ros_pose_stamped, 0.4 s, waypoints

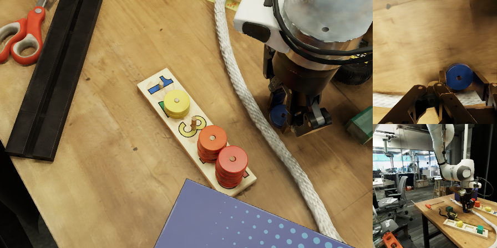R 602 7 14, 0 0 -100, 36 93 0, 36. Camera 911 149 571, -31 -35 -88, -75 66 0
pose: {position: {x: 0.6023, y: 0.0065, z: 0.0137}, orientation: {x: 0.183, y: 0.983, z: -0.002, w: 0.000}}
gripper: {position: 0.0361}

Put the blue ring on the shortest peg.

pose: {position: {x: 0.6030, y: 0.0043, z: 0.0392}, orientation: {x: 0.170, y: 0.986, z: -0.002, w: 0.000}}
gripper: {position: 0.0000}
